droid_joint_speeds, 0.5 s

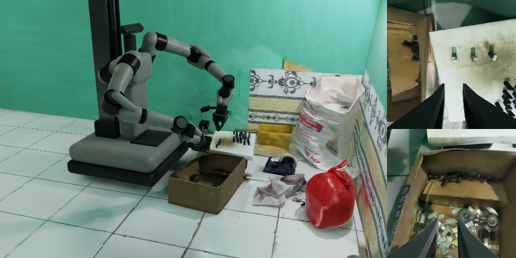R joints -26 61 -46 -111 16 10 -51, 400 -100 215, 1 70 -72, 100 -2 0, 21. L joints -62 42 -71 -83 -37 -54 -61, 402 146 238, -11 1 -99, 1 100 1, 20. Camera 898 -1663 918, -31 89 -34, 94 33 0

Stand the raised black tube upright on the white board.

done
